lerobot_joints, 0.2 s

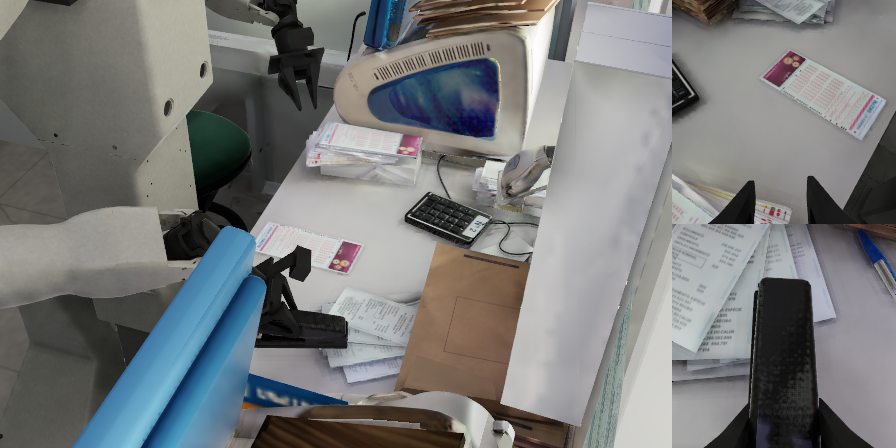R joints 23 -46 20 126 -50 -41 -26, 377 -203 85, 60 21 -77, 31 -95 -2, 30. L joints -58 28 23 -136 7 14 50, 239 247 176, 48 -67 -57, -82 -58 -2, 27. Camera 705 -997 989, -24 73 -64, 95 31 0
{"right_j1.pos": 22.8, "right_j2.pos": -45.9, "right_j3.pos": 20.3, "right_j4.pos": 125.9, "right_j5.pos": -50.1, "right_j6.pos": -40.8, "right_j7.pos": -25.8, "right_grip.pos": 33, "left_j1.pos": -58.3, "left_j2.pos": 27.8, "left_j3.pos": 22.7, "left_j4.pos": -135.6, "left_j5.pos": 6.8, "left_j6.pos": 13.9, "left_j7.pos": 49.8, "left_grip.pos": 30}

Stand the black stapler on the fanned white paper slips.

{"right_j1.pos": 5.7, "right_j2.pos": -52.5, "right_j3.pos": 32.9, "right_j4.pos": 119.9, "right_j5.pos": -42.2, "right_j6.pos": -42.2, "right_j7.pos": -5.7, "right_grip.pos": 15, "left_j1.pos": -58.3, "left_j2.pos": 27.8, "left_j3.pos": 22.7, "left_j4.pos": -135.6, "left_j5.pos": 6.8, "left_j6.pos": 13.9, "left_j7.pos": 49.8, "left_grip.pos": 30}
